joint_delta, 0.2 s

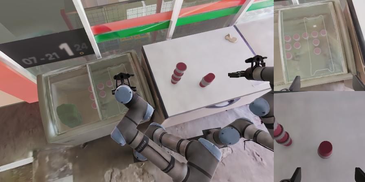R joints -71 -52 -111 -77 82 15, 372 -356 999, 50 3 -86, 4 -100 -1, 87. L joints -44 -54 -109 -87 70 42, 375 373 984, 46 -1 -89, 0 -100 1, 88. Camera 3 350 1839, 38 -6 -92, -15 -99 0

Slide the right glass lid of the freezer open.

R536505484502459557500 L506498486513499505460
